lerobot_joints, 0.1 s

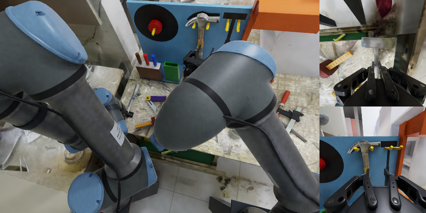R joints -33 -141 -113 67 24 7, 621 0 688, 98 -17 -6, -17 -99 -2, 49. L joints -51 -119 -153 9 88 223, 345 358 446, 12 6 -99, 7 100 7, 15. Camera 97 -13 1296, 35 22 -91, 23 -96 -14
{"right_j1.pos": -33.4, "right_j2.pos": -141.3, "right_j3.pos": -113.0, "right_j4.pos": 66.9, "right_j5.pos": 24.0, "right_j6.pos": 7.2, "right_grip.pos": 56, "left_j1.pos": -50.7, "left_j2.pos": -119.0, "left_j3.pos": -152.6, "left_j4.pos": 8.9, "left_j5.pos": 87.8, "left_j6.pos": 222.7, "left_grip.pos": 17}

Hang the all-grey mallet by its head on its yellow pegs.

{"right_j1.pos": -36.8, "right_j2.pos": -135.9, "right_j3.pos": -124.4, "right_j4.pos": 57.0, "right_j5.pos": 28.1, "right_j6.pos": 22.9, "right_grip.pos": 55, "left_j1.pos": -54.8, "left_j2.pos": -102.8, "left_j3.pos": -150.2, "left_j4.pos": -12.4, "left_j5.pos": 88.8, "left_j6.pos": 210.2, "left_grip.pos": 0}
